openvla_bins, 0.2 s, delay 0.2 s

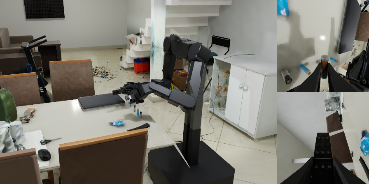R -109 -9 1885, -61 19 -77, 11 98 16, 35. L -47 70 1821, -50 47 73, -37 -87 32, 12. Camera 813, 0 -94 -34

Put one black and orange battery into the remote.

128 128 128 128 128 128 0 126 115 133 145 116 138 0
